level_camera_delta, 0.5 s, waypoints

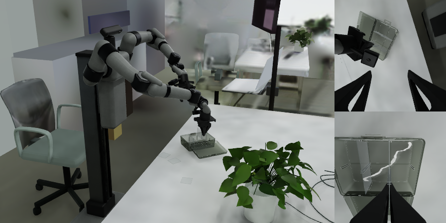R 196 755 1717, -3 100 7, 92 0 39, 1. L 105 602 1855, 13 88 -45, -70 41 59, 65. Camera 829, 0 34 94, 100 0 0

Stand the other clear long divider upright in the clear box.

R501507500500500501499 L500500500500500500501
